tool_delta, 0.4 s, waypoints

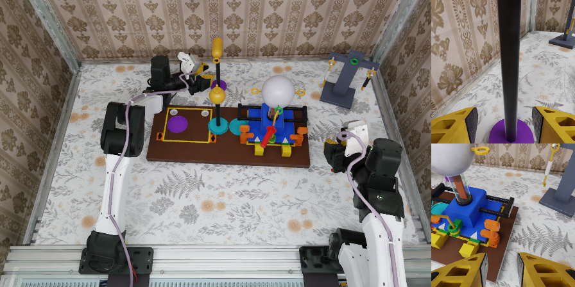R 294 759 435, -22 43 87, 97 1 25, 23. L -49 865 781, 89 13 44, 45 1 -90, 44. Camera 959, -2 87 50, 100 3 0

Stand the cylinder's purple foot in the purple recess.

R500500500500500500501 L493505523501498498501
